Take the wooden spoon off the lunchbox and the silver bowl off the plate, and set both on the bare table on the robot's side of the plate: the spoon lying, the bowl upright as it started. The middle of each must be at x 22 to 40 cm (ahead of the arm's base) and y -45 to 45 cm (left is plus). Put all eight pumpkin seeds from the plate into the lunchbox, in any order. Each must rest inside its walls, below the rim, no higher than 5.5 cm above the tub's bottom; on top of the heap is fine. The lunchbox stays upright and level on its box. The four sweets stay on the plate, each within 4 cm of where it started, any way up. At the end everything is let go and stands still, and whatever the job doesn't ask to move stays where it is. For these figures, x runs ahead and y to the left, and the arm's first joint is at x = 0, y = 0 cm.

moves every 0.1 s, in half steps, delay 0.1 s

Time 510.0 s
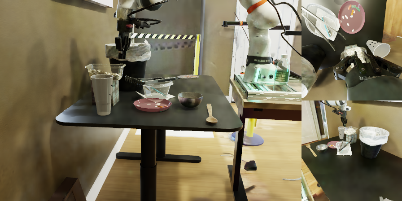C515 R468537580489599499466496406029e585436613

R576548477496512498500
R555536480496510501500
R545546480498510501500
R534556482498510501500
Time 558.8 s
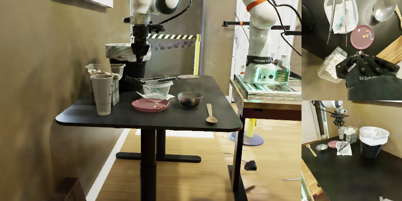C515 R486541579494600494553498415013e592428621

R439468519497526500490
R429476516497528500490
R416478519497530500490
R431480515499526498490
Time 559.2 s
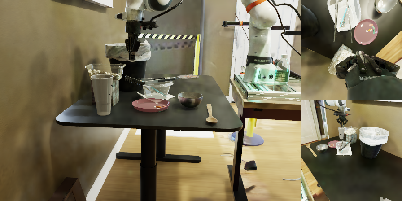C515 R477538583492600494543498410013e589431621

R427486516499526498490
R421494518500528500490
R410498521498530501490
R428496517500524500490
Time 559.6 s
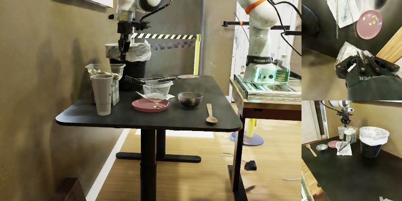C515 R466539586491599494533497406013e582439620

R439510516500526500490
R451518512500526500490
R460520510501526502490
R466518511501524502490
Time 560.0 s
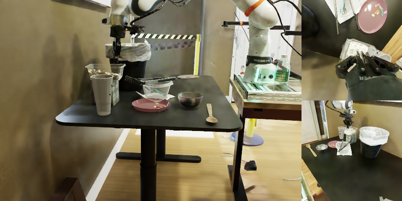C515 R457544588490599494523496403013e576447619

R473504511501520502490
R476498508501520504490
R480494507501522504490
R483492508501522504490
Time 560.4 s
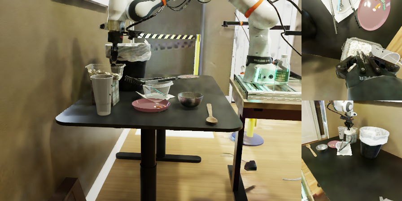C515 R455550589490599494515496401013e574453618

R485492507501522504490
R485492507501522504490
R488488507501518504490
R488488507500526507490
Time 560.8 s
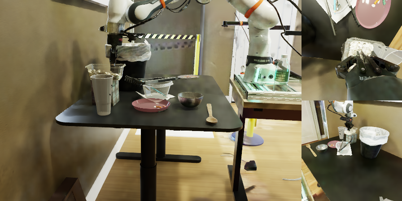C515 R454553589489599495507496400013e573454617

R488486507500534507490
R492484506500530507514
R496480505501520504512
R501478504500512503512
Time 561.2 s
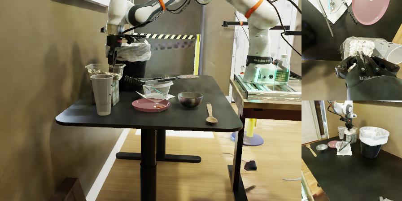C515 R452554589486599497496496400017e573455616

R502476509500510503500
R502476509500508503500
R502476509501508502500
R505476506
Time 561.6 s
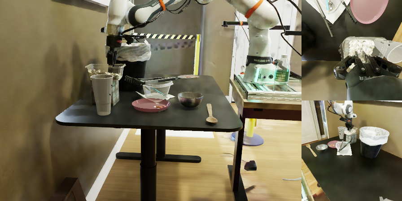C515 R451554589486599497493496400025e573455616

R506478505
R509484506
R511492504
R511500504
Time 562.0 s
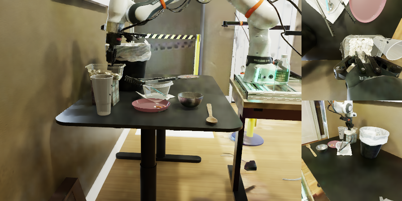C515 R451551589484599497491496401025e573454616

R510504503
R507504502
hold
hold
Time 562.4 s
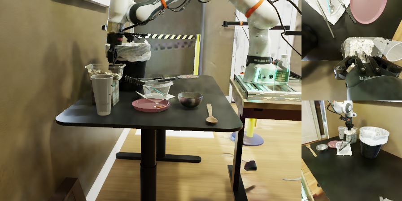C515 R452551590485599498491496400025e574453616

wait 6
R503480498497516500500
R510458497496532498500
R534434492495544496500
R556416487494550495500
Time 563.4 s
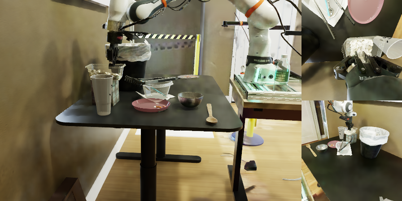C515 R453548590486599499482496402025e575451616

R581428481495550494500
R600448479495548494500
R598470483495540494500
R602490485494540495506
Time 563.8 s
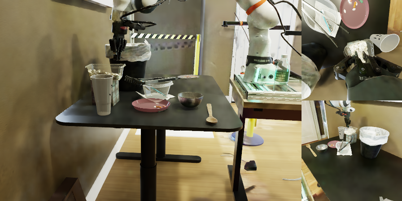C515 R462538588488599500459495409025e581440615

R599500485493542498506
R586504484494538499500
R588506480493538500500
R589506478493540500500
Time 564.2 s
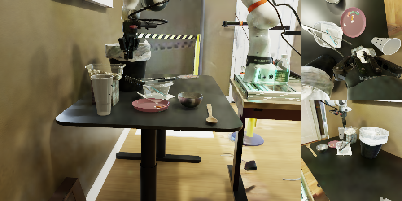C515 R476538586492600501442497419031e589431614

R580506479492536503500
R580514479492538503505
R581522478492540503505
R573524480492536503500
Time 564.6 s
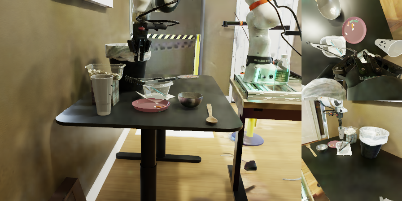C515 R489540584494600502427497431035e596425613

R565536480492538503500
R560548479491540502500
R548548481492538503500
R537560482492538503500
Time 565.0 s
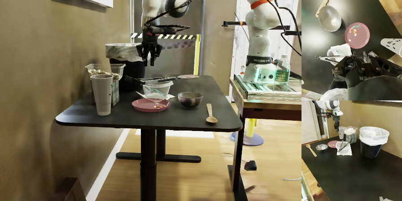C515 R500547583496600502415498447036e601421612

R528568484492540503500
R518564484492536503500
R508574484491538502500
R499586483491540502500
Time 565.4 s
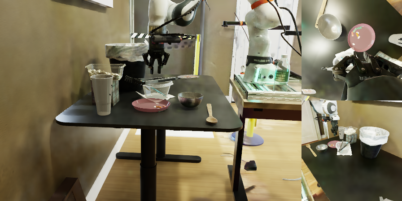C515 R508556583498600502407498463036e601422611

R491584482491536502500
R489590483491538502500
R488594481491540502500
R487586483492538503500
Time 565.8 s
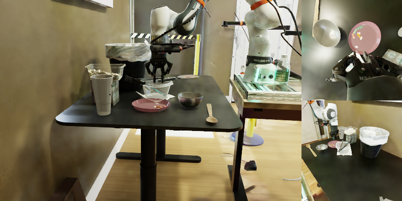C515 R511568583500600500402500482036e596425610

R485582484494534505500
R482572486495528504500
R480564487495524504500
R477552487495520504500
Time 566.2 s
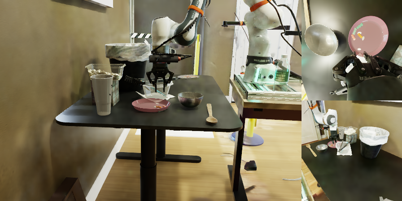C515 R513579583501600499400501498036e591430608

R473544488496514505500
R470538487496508505500
R469534486495506506500
R466532486495504506500
